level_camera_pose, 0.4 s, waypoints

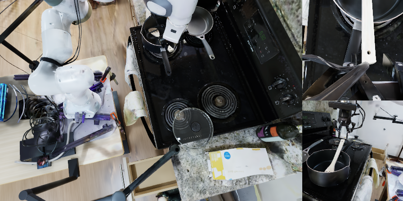R 96 727 500, -4 100 9, 91 0 41, 47. Camera 961, 0 96 29, 100 0 0
R524682375496600509591500541047

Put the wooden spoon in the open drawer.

R521692384491598519592501540047
